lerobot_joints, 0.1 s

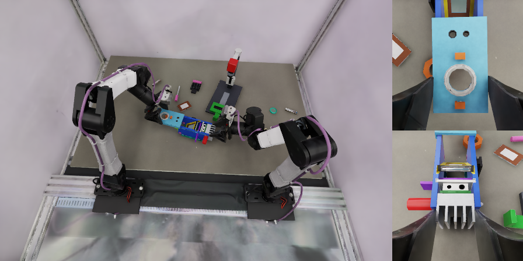R joints 20 91 22 44 -53 -21, 260 -73 73, 23 94 -25, 97 -24 -1, 49. L joints -10 109 80 -66 46 93, 314 153 93, -18 -70 -69, -98 21 4, 73. Camera -192 -1 869, 49 1 -87, 4 -100 2
{"right_j1.pos": 20.0, "right_j2.pos": 91.1, "right_j3.pos": 22.0, "right_j4.pos": 44.3, "right_j5.pos": -53.2, "right_j6.pos": -21.2, "right_grip.pos": 56, "left_j1.pos": -9.7, "left_j2.pos": 108.6, "left_j3.pos": 80.3, "left_j4.pos": -65.9, "left_j5.pos": 45.9, "left_j6.pos": 93.3, "left_grip.pos": 83}

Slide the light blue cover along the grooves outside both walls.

{"right_j1.pos": 20.5, "right_j2.pos": 91.0, "right_j3.pos": 21.7, "right_j4.pos": 44.8, "right_j5.pos": -52.6, "right_j6.pos": -21.6, "right_grip.pos": 40, "left_j1.pos": -11.5, "left_j2.pos": 107.1, "left_j3.pos": 77.5, "left_j4.pos": -61.9, "left_j5.pos": 45.9, "left_j6.pos": 93.0, "left_grip.pos": 68}
